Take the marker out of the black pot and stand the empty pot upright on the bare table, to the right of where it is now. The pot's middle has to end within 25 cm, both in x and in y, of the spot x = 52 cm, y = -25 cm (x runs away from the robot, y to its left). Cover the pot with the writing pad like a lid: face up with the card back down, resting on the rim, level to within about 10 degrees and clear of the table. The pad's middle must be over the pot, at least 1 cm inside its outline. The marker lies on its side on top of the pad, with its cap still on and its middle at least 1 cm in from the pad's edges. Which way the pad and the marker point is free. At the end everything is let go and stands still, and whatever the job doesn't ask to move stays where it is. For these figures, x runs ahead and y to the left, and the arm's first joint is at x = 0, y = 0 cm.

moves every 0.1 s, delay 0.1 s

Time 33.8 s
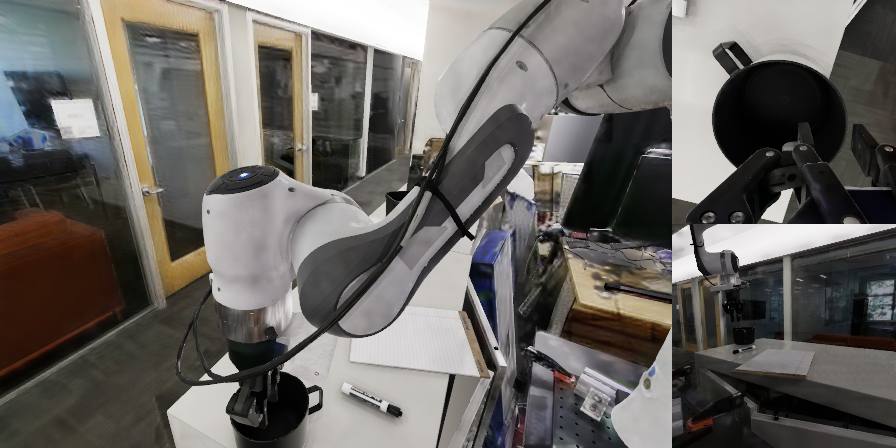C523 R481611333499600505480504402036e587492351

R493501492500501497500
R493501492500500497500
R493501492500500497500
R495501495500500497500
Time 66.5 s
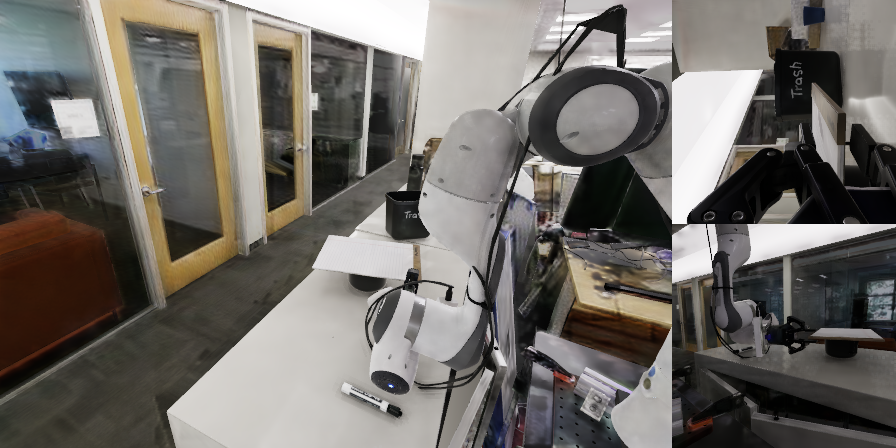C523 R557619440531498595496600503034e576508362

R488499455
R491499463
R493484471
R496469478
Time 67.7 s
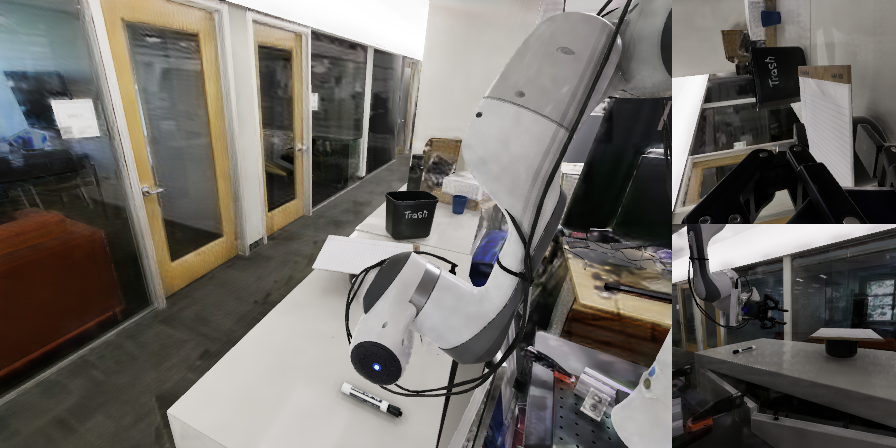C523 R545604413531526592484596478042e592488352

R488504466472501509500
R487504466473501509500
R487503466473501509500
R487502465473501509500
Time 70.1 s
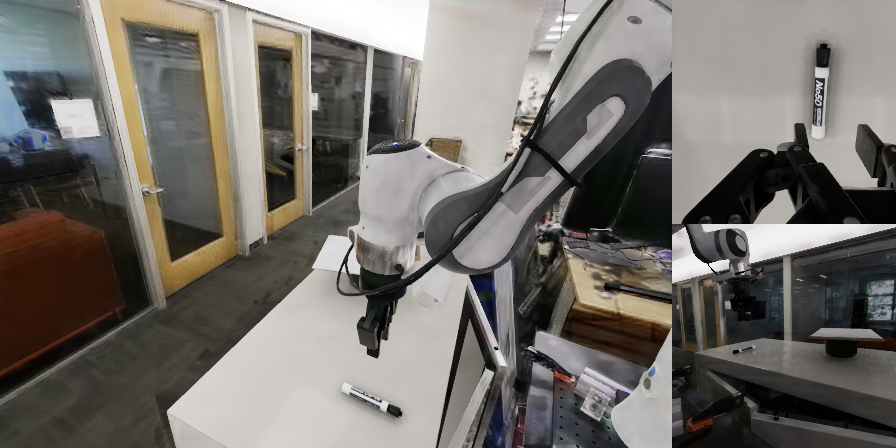C523 R525608364501600502455503411042e618473348

R492515497497500502500
R492515498497500501500
R492512499
R492509499
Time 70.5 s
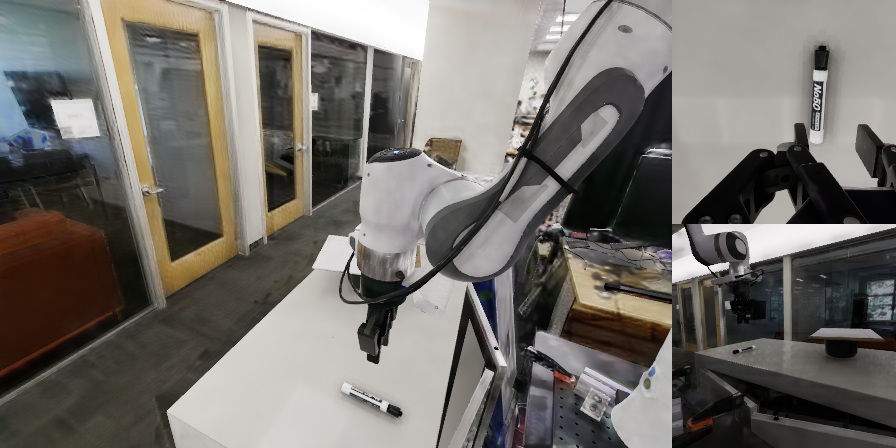C523 R525611363501600501455502411042e617474349

R492506500
R491505500
R492504500
R493503499
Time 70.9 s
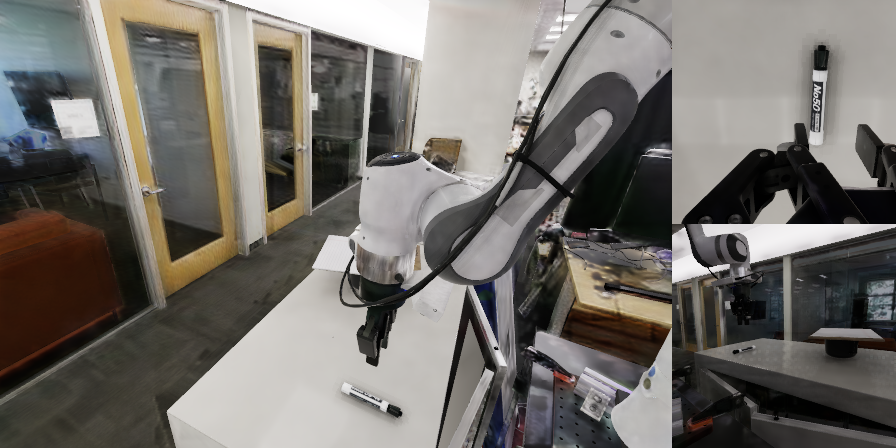C523 R525612363501600501455501411042e616474350

R494501499
R496500499
R498499499
hold
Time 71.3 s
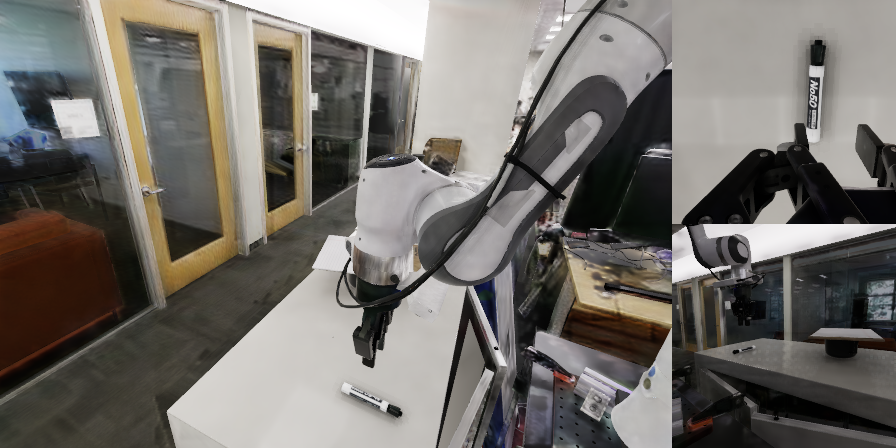C523 R523613363500600500455500411042e614475351

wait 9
R502509500
R502519500
R502534500
R502546501
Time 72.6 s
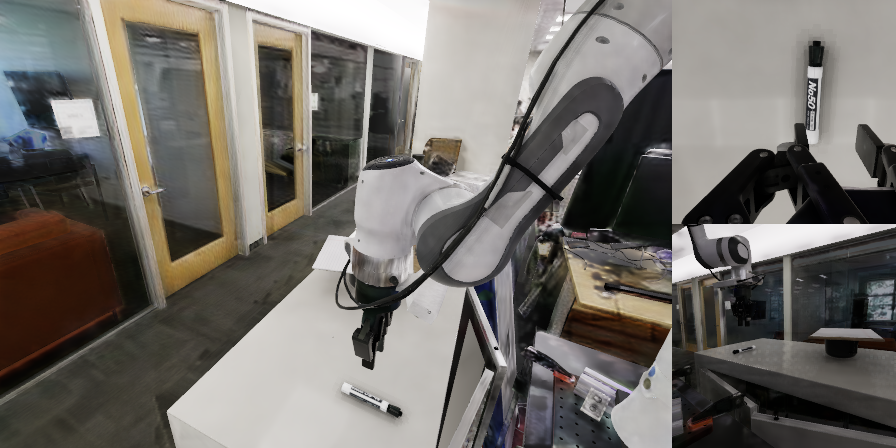C523 R523615362501600499455499411042e613475352

R501548502
R500552502501502501500
R499553501502503501500
R498540500502502501500
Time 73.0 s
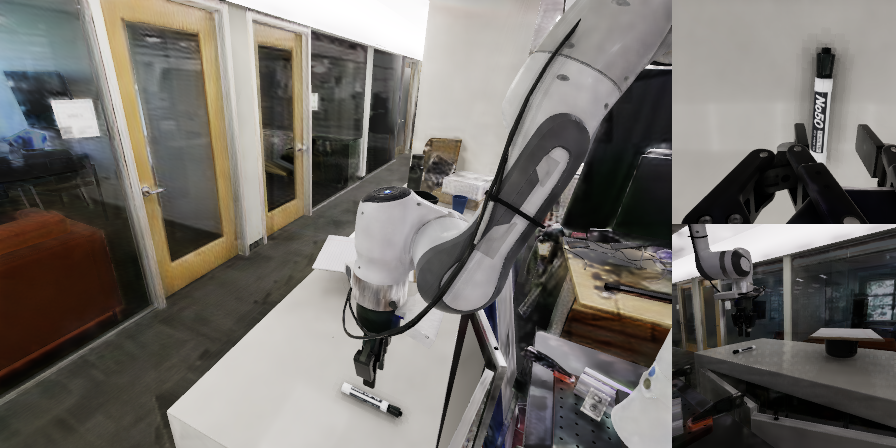C523 R524627363501600498456499410042e606479356

R496533499
R494526499
R493522501502501502500
R493520501502502502500
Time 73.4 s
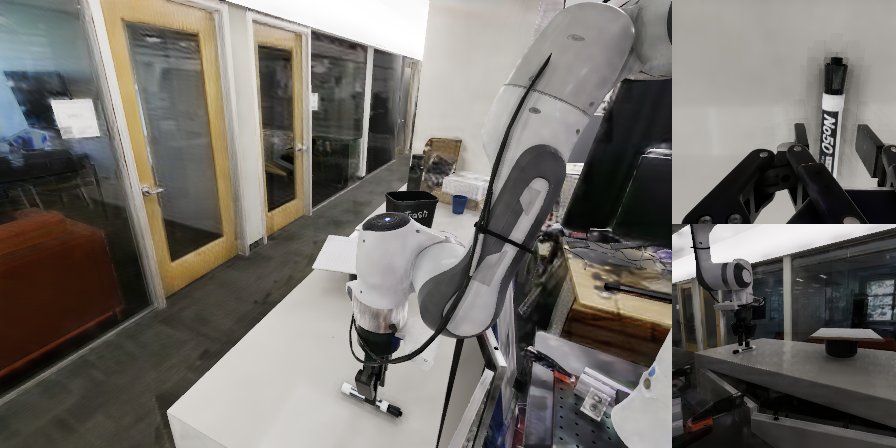C523 R525637363502600498455499411042e600484359

R493516501502502502500
R493511501
R493507501
R494505501
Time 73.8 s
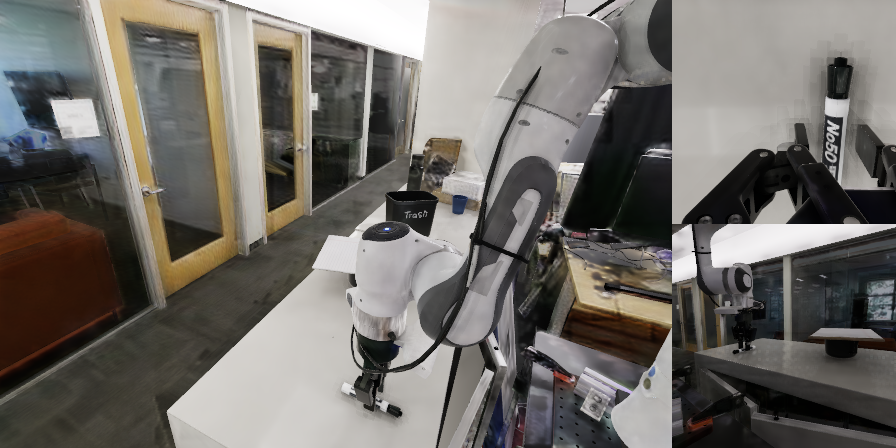C523 R525640363501600498454499411042e597486360

R494504501
R496504500
R497503500501500501460
R498502500500500500460
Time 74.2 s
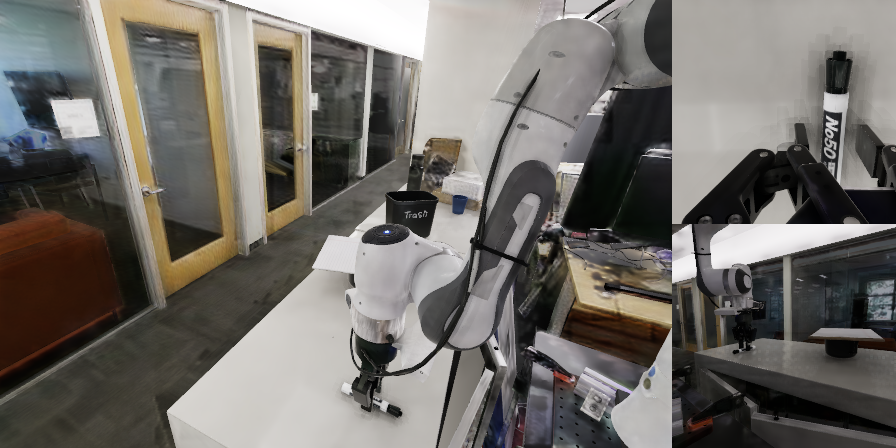C523 R524641363500600499454500411041e596486359

R499501501500500500461
R500500501500500500471
R501499500500500500481
R501499500500500500484
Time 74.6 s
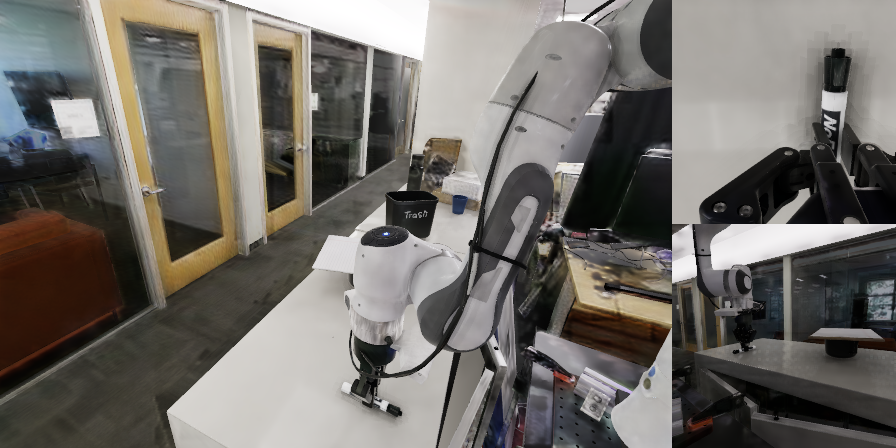C523 R523641363500600500454500411016e596487359

R501499500500500500484
R501499500500500500484
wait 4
R501488500
R501477500
R501455500
R503436499
R507422499
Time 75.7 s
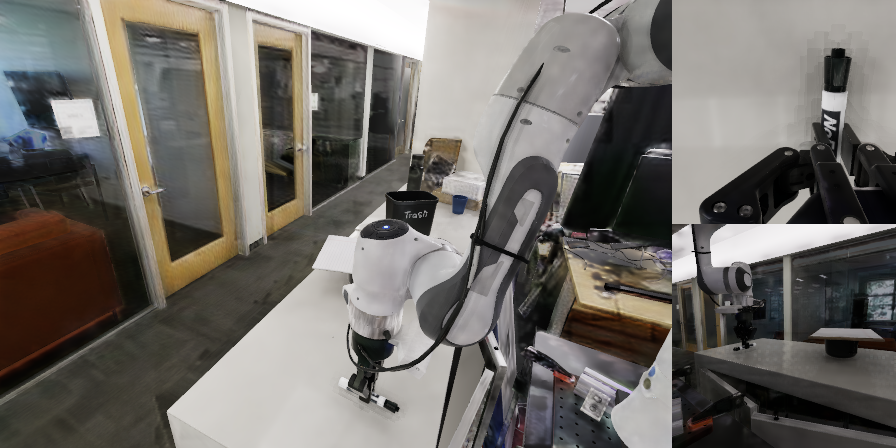C523 R521636363498600500453499412016e599484358

R511415499
R514425499500498497490
R516438498500498497490
R517462497499498497490
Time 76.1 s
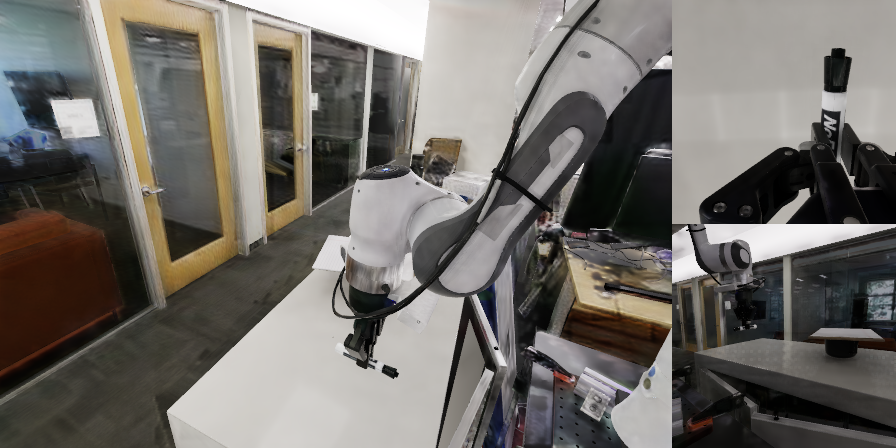C523 R519615364498600501452500412016e611476352

R516480496498498498490
R515493496498498497490
R514499497498498497490
R512499497498498497490
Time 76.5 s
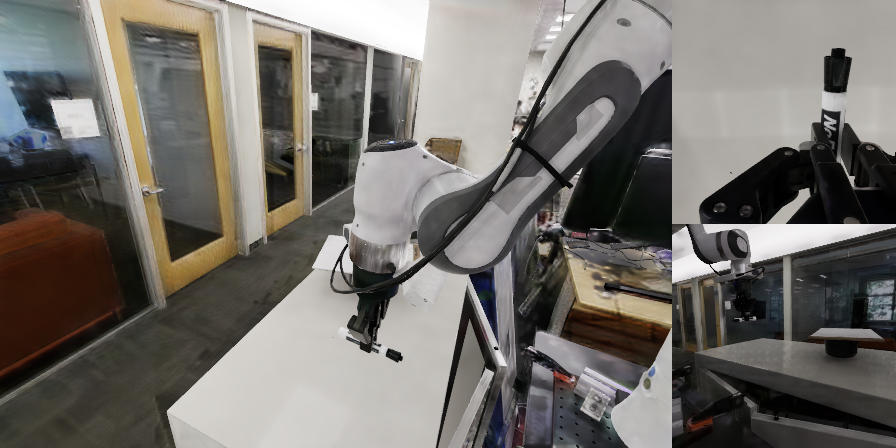C523 R520608364498600502452500412016e617474349

R511498497498498498490
R509497497498498498490
R507496498
R504496499
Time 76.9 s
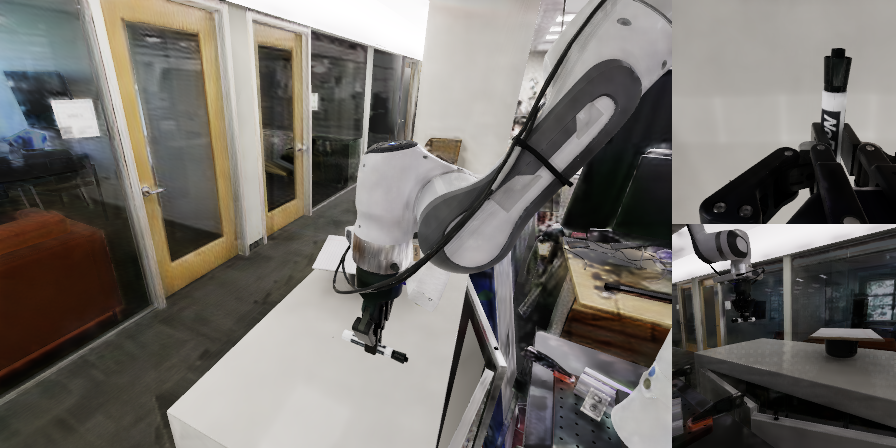C523 R523608363500600500454500411016e617473349

R502497499
hold
hold
hold
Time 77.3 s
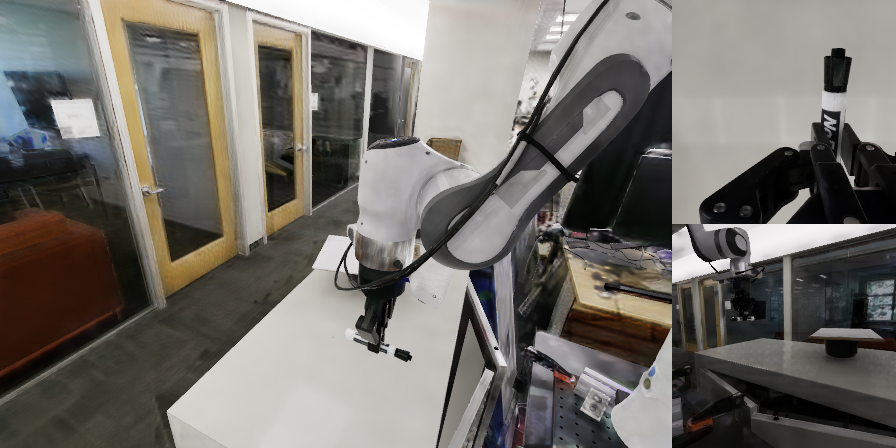C523 R524607363500600500454500411016e619473348

hold
R498501500
R498501500
R498501500
R498501500
R498501500
R498501500
R499501512
R500501524
R501501538
R501501548
R500501551
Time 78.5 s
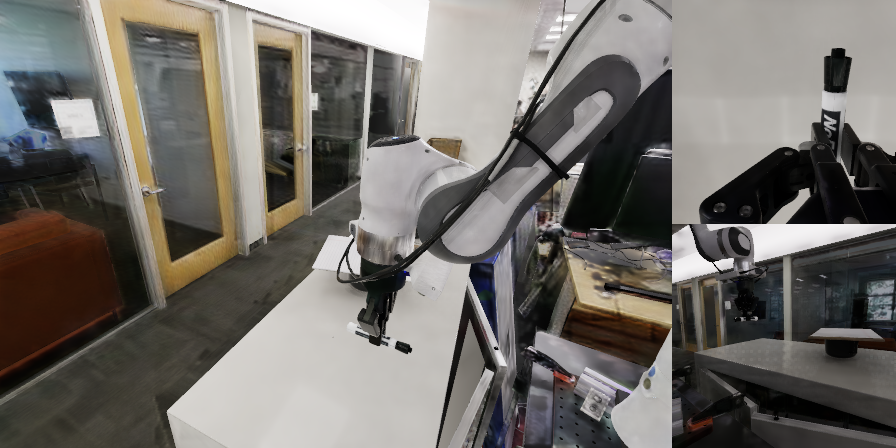C523 R525607369500600500454500411016e619473349

R497502537
R496503536
R496503537
R497503544
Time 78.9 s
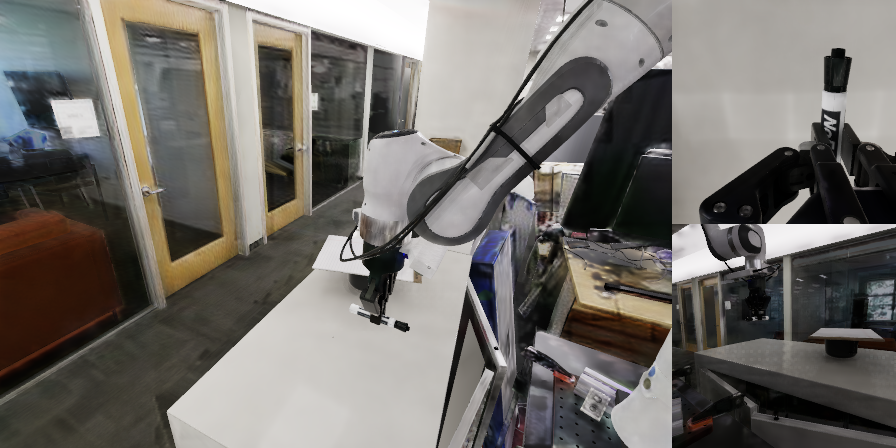C523 R526607381500600500453500412016e619473352

R497503538
R497504541
R497504543
R498504547
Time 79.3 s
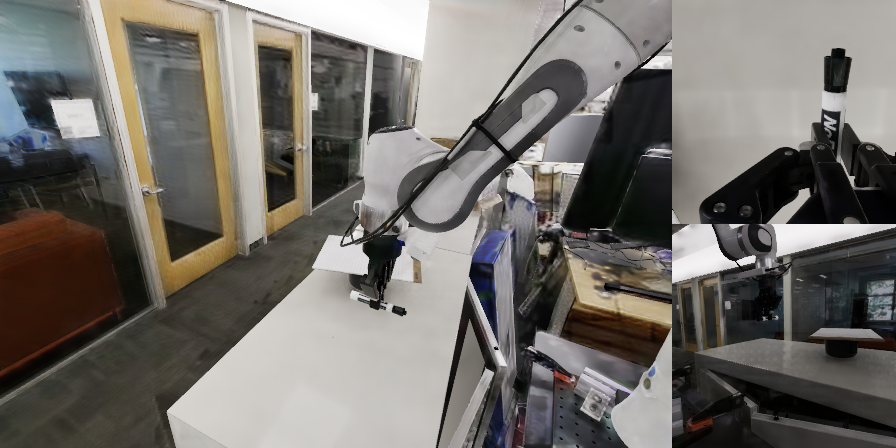C523 R527607393499600500453499412016e618474356

R497504540
R497504541
R497504543
R498504549
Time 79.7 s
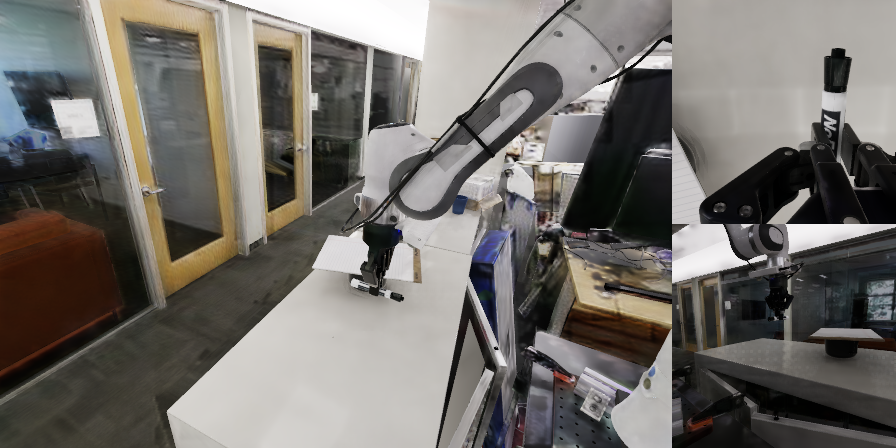C523 R527607404499600499453499412016e616476360

R498504541
R498505543
R498505545
R498505550
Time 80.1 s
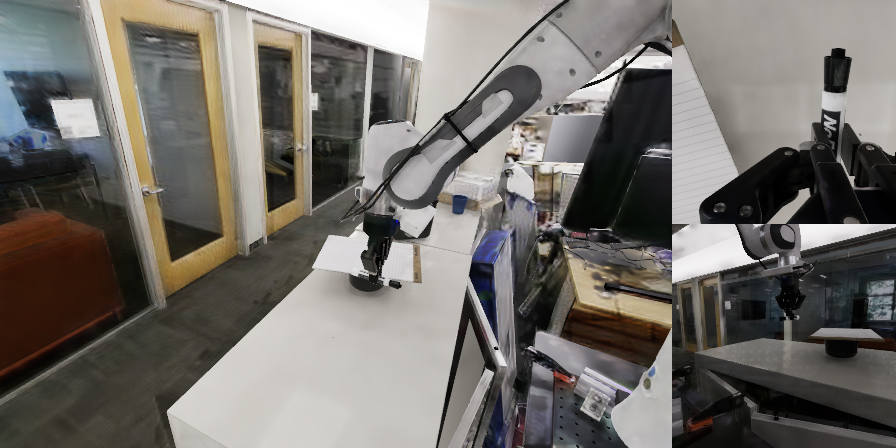C523 R528606416499600499453499412016e615477364

R498505543
R498505545
R498505546
R498505551
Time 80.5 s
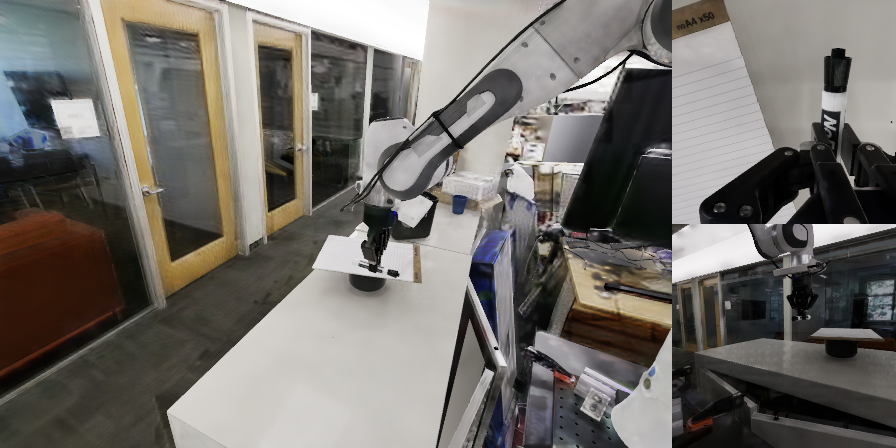C523 R529606428499600499453498412016e613480369

R498505543
R498506545
R498506547
R498506552
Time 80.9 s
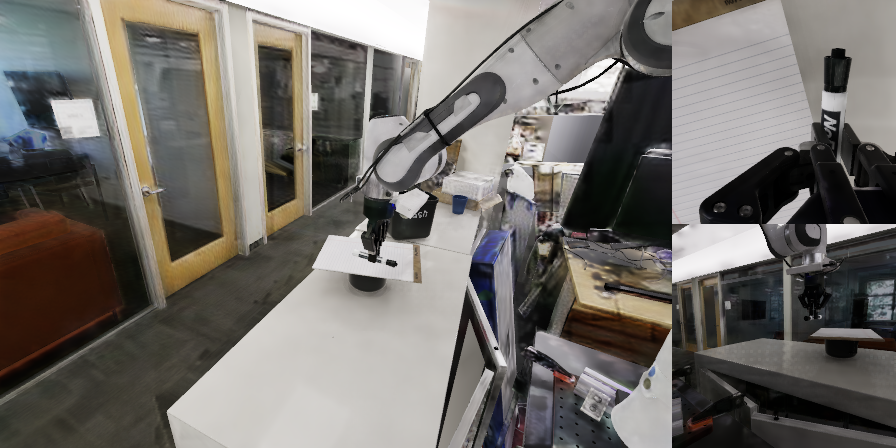C523 R529606439499600499453498412016e611483374

R498506544
R499507546
R499507547
R499507549
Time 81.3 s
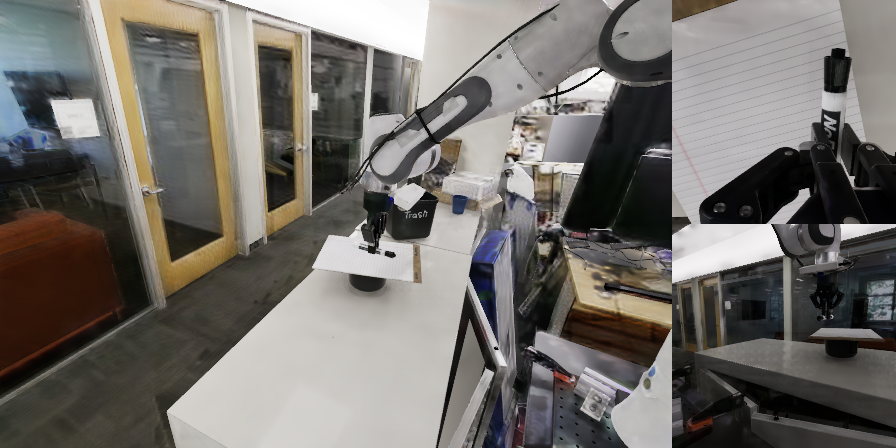C523 R530606451499600499453498412016e610486379

R498507542
R497515533
R496521524
R496524518
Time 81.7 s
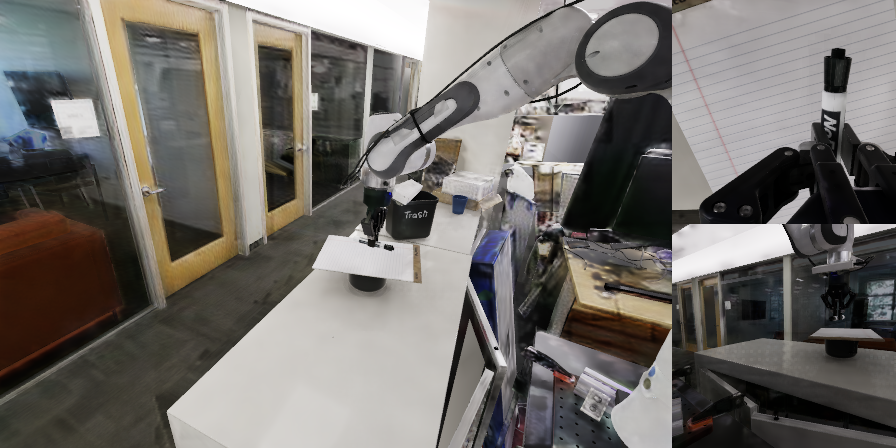C523 R531607461498600499453498412016e608490384

R497523515
R497517514
R497515514
R497513513503499499490
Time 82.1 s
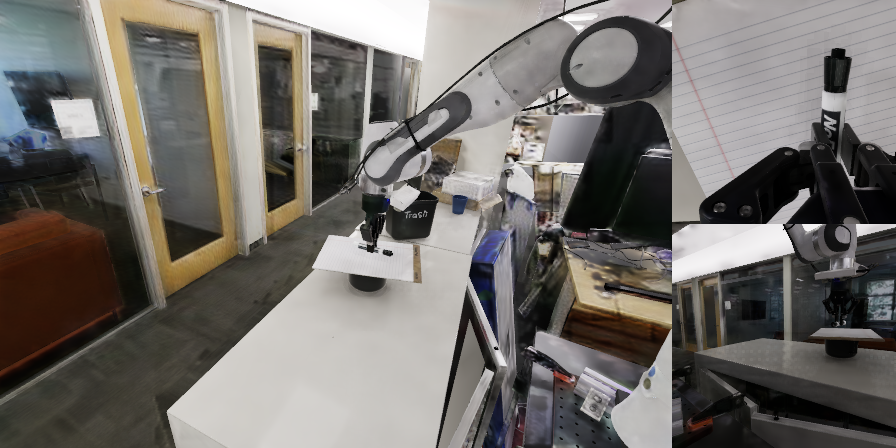C523 R531612462499600497453497412016e606493387

R497514512503499499490
R497513512503499499490
R497514512503499500490
R496515513504499500490
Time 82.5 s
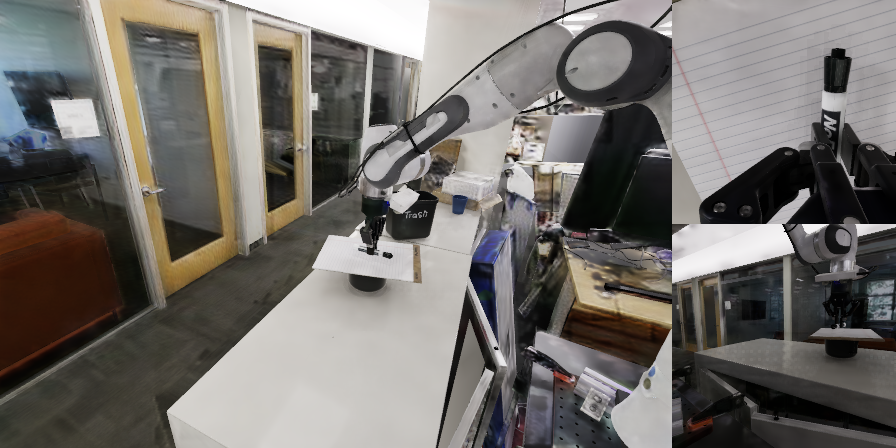C523 R531614462500600496453497412016e605494388

R496514513504499500490
R496512513504499500490
R497509512504499500490
R497507512504499500490
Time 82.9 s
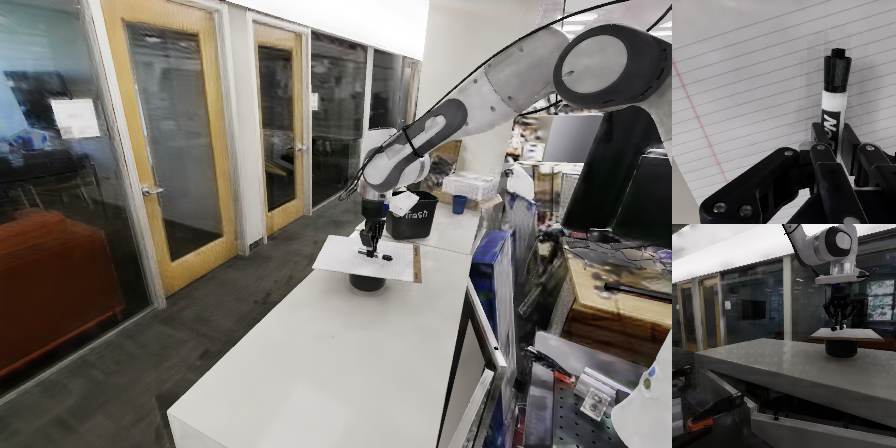C523 R531616462500600496453497412016e605495388

R497507512504499500490
R497506510503499500490
R497505507
R497503504
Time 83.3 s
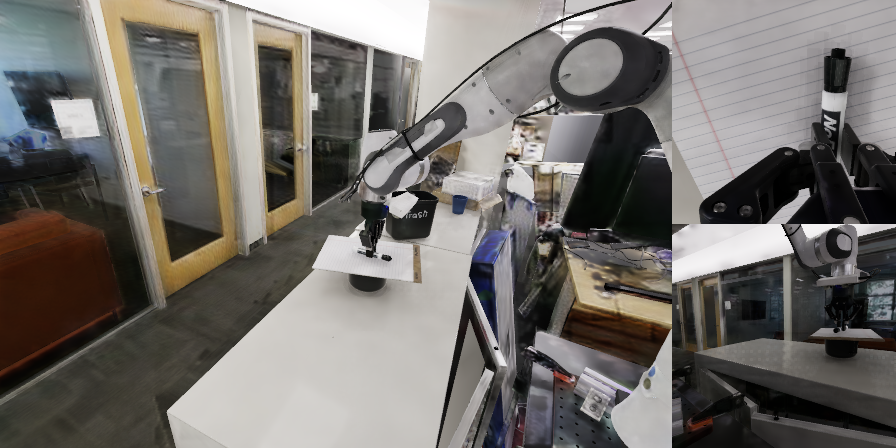C523 R530617464500600499454499411016e605496389

R498501502
hold
hold
hold
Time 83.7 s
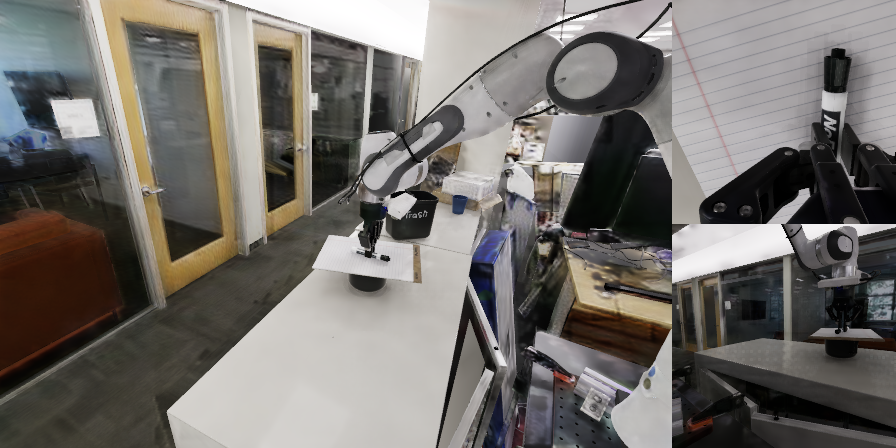C523 R530618465500600500454500411016e604497389

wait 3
R501499498
R501499498
R501499498
R501499498500500499526
R501499498500500499526
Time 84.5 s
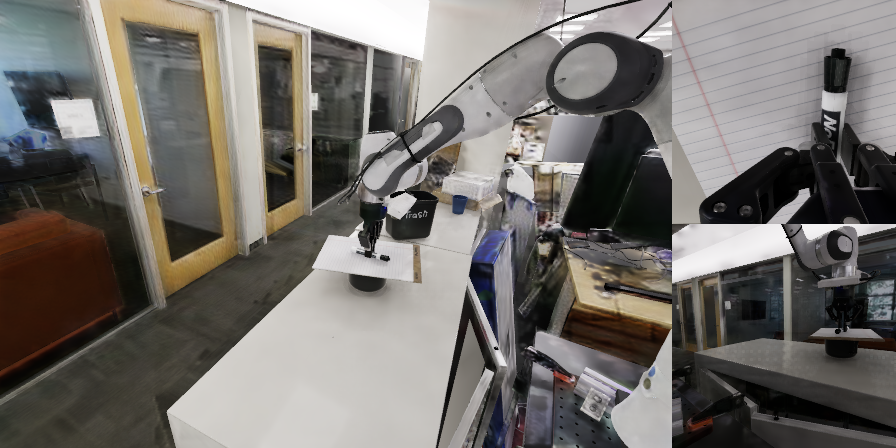C523 R530618465500600500454500411016e604497389

R501499498500500499526
R501499499500501499517
R502499499500501499507
R502499499
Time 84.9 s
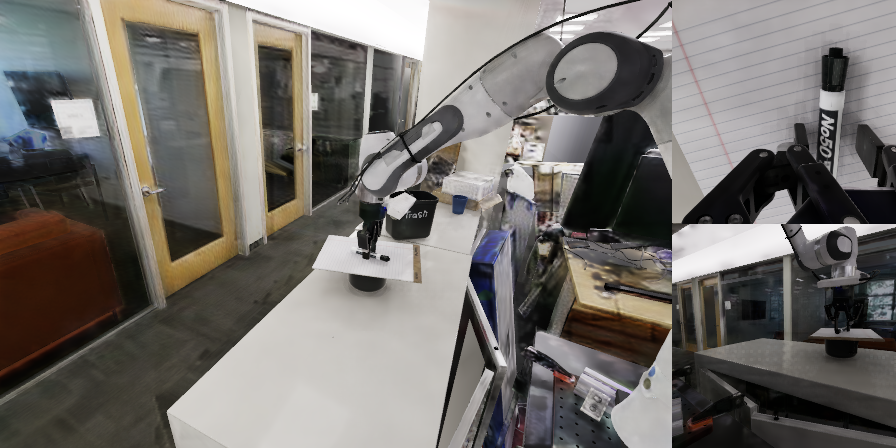C523 R529618465500600500454500411043e604497389

R502499499
R502499499
R501499499
R501499499
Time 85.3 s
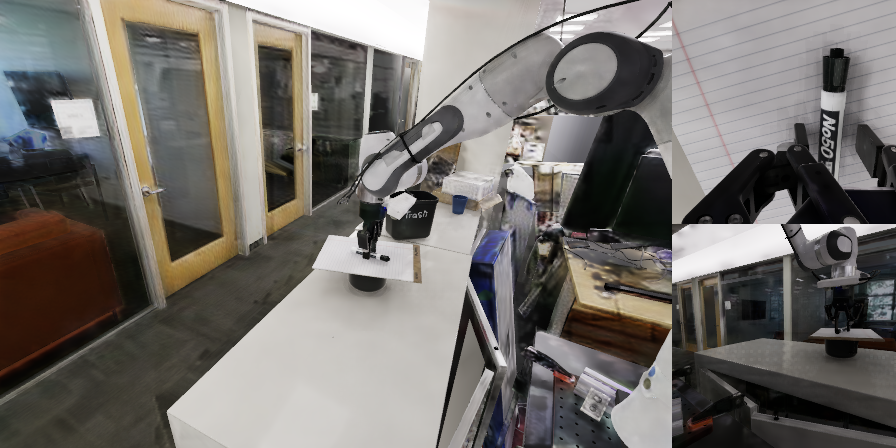C523 R530618465500600500454500411043e604497389

R501499498
hold
R501490499
R501480500
R500463500
R500449500
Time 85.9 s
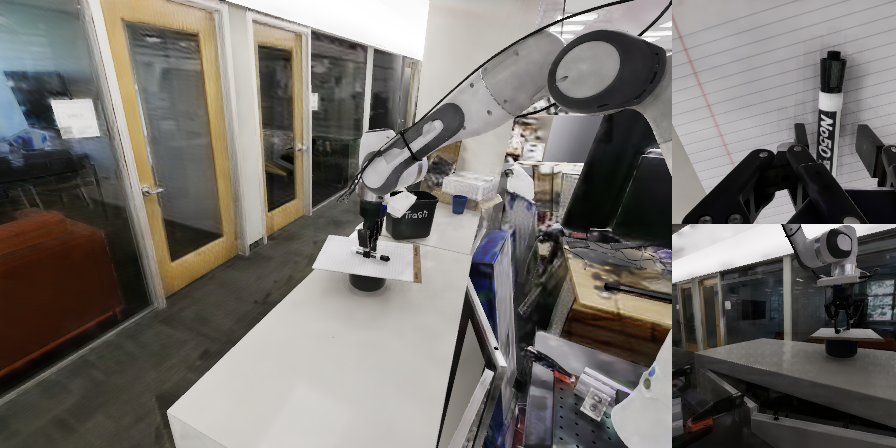C523 R530616465501600500454500411043e604496388

R499440500
R499437499
R499447498
R498458497
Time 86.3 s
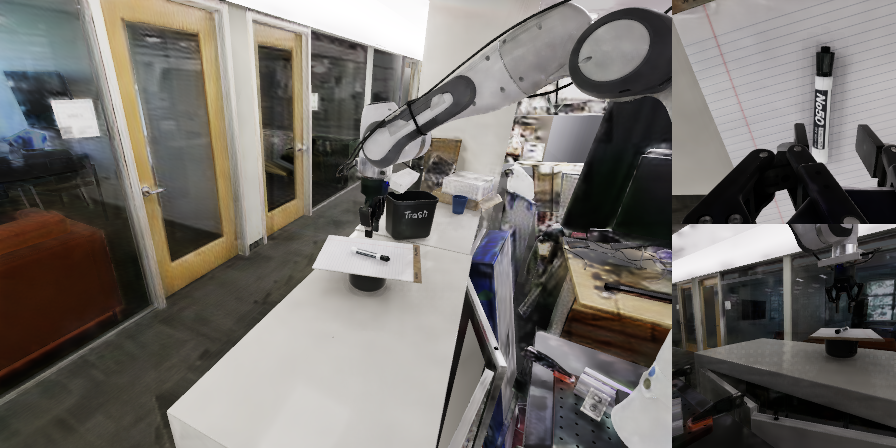C523 R530598466502600501453502412043e607490384

R497477497
R496491497
R495500498498499502500
R495503498498499502500
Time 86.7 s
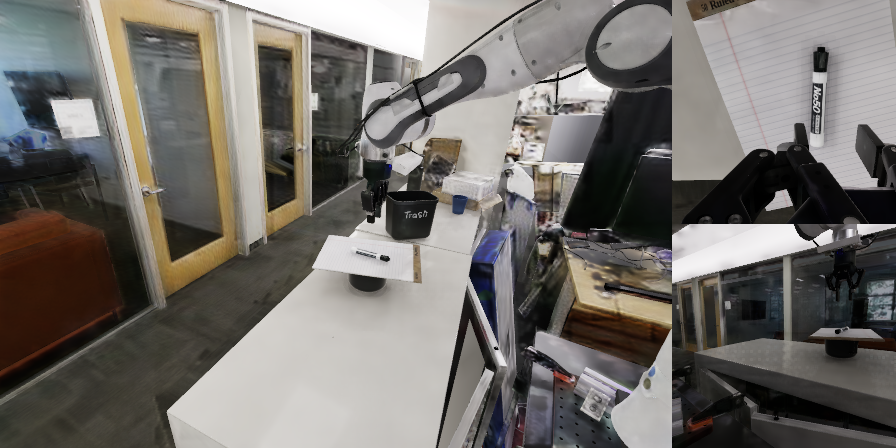C523 R531590465502600502453502412043e610487382

R495503498498499502500
R495503499
R497503500
R498502502
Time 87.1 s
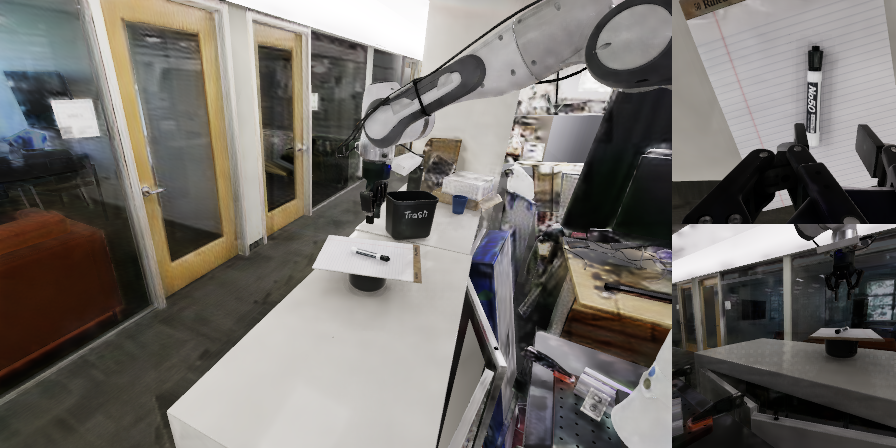C523 R530590464501600500453501412043e609488382

R499501503
R499500503
R499499503
R499499502
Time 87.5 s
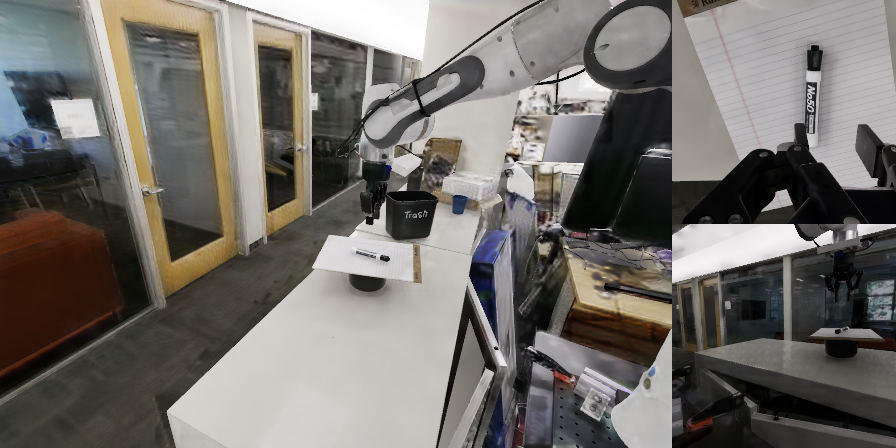C523 R530590465501600500454500411043e609488382

hold
hold
hold
hold
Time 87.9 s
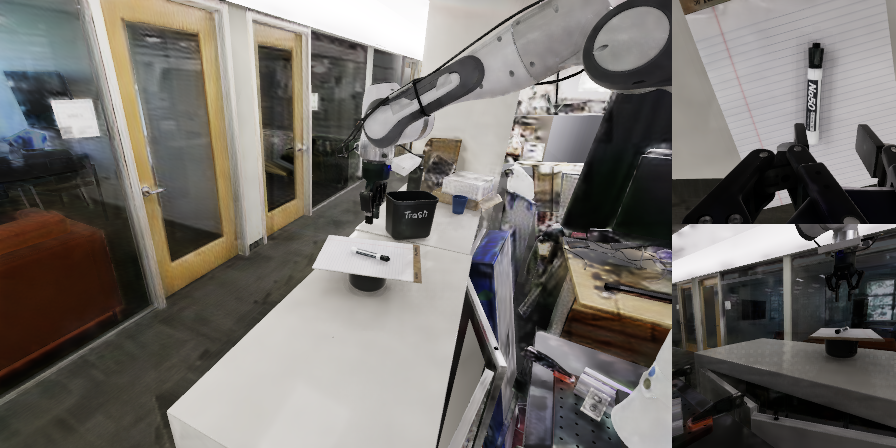C523 R530590465500600500454500411043e609488382

hold
hold
hold
hold
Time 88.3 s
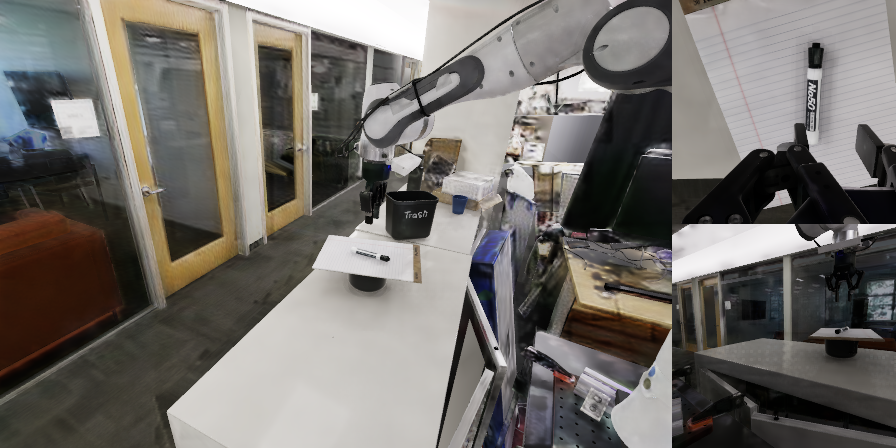C523 R530590465500600500454500411043e609488382

hold
hold
hold
hold
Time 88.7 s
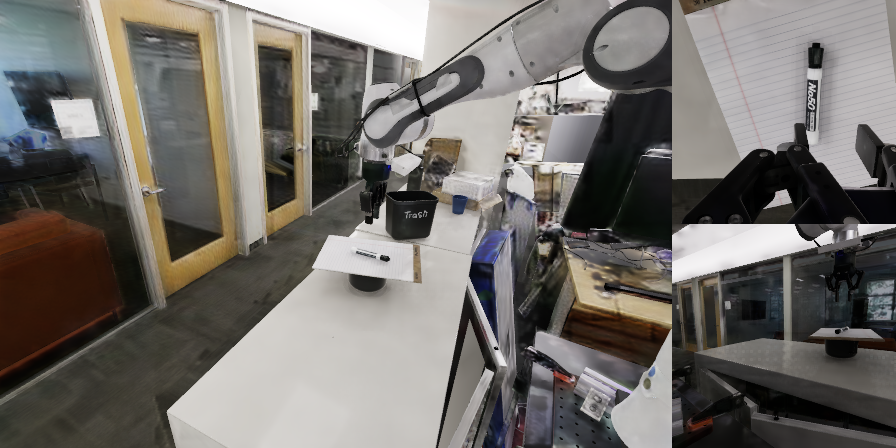C523 R530590465500600500454500411043e609488382

hold
hold
hold
hold
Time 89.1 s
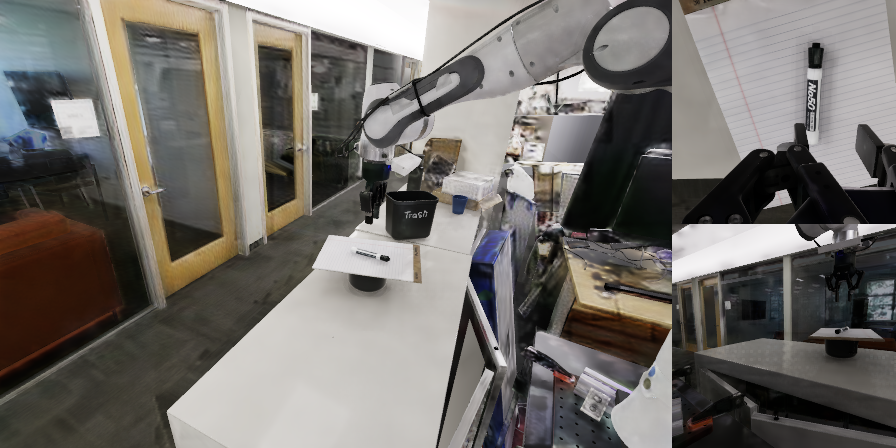C523 R530590465500600500454500411043e609488382

done
